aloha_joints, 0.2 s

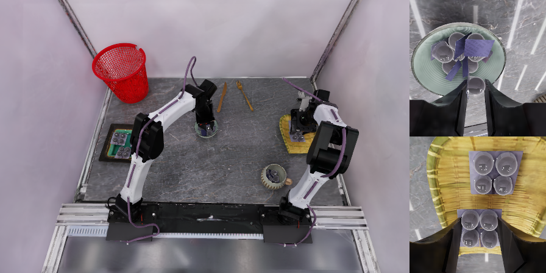R joints -19 106 74 -38 -10 -18, 369 -407 55, 37 6 -93, 2 -100 -6, 50. L joints -35 133 118 -61 4 -40, 378 -2 75, 16 -21 -97, 5 -97 22, 22. Camera -170 -23 956, 49 4 -87, 2 -100 -4
[-0.607, 2.313, 2.058, -1.065, 0.072, -0.691, 0.26, -0.336, 1.856, 1.287, -0.667, -0.168, -0.306, 0.58]

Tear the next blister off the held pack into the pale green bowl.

[-0.608, 2.320, 2.060, -1.075, 0.076, -0.695, 0.20, -0.353, 1.892, 1.267, -0.655, -0.097, -0.328, 0.51]
